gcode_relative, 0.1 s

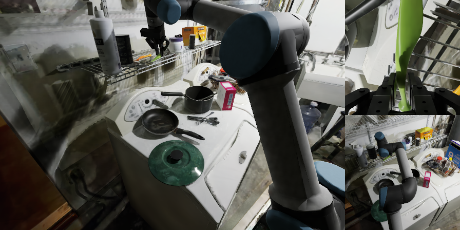R 804 15 349, 29 -29 -91, 80 60 6, 14. Camera 84 481 537, 65 -50 -57, -61 -79 1

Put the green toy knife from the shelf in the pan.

G91 G1 X0.0 Y0.0 Z0.0 A0.0 B0.0 C0.0 S0.2
